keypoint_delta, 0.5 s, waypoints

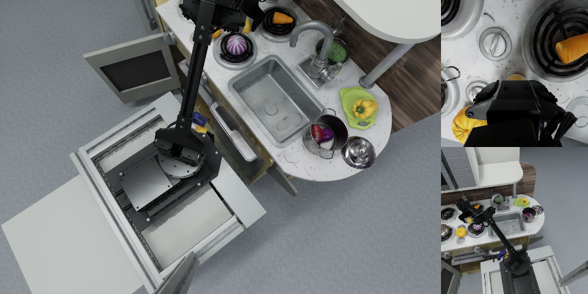R 77 577 557, 0 100 0, 83 0 -55, 48. Camera 675, 0 96 28, 100 0 0

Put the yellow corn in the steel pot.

R500506500539500472459500526
